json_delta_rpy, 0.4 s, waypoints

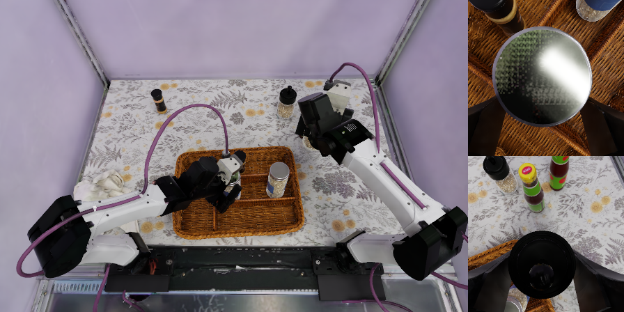R 320 -222 252, 77 -26 -58, -33 -94 -2, 66. L 204 54 92, 47 -56 -69, -77 -64 -1, 85. Camera -183 2 953, 51 2 -86, 0 -100 -2

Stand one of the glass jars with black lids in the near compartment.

{"right": {"position": {"x": -110.0, "y": 9.5, "z": 40.0}, "rotation": {"roll": -0.9, "pitch": 4.3, "yaw": 24.8}, "grip": 0.29}, "left": {"position": {"x": 9.8, "y": 50.0, "z": 60.0}, "rotation": {"roll": -3.4, "pitch": -2.2, "yaw": -0.1}}}
